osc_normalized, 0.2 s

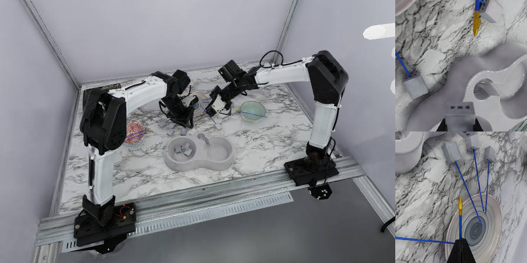R 339 -67 100, 20 64 -74, 59 52 62, 1. L 264 39 98, -12 -36 -92, -66 -67 35, 23. Camera -263 151 768, 58 -16 -80, -27 -96 0

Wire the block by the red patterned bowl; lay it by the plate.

[-0.017, 0.023, -0.006, -0.001, 0.001, 0.021, 1.00, 0.020, -0.018, 0.001, 0.000, 0.002, 0.020, 0.79]
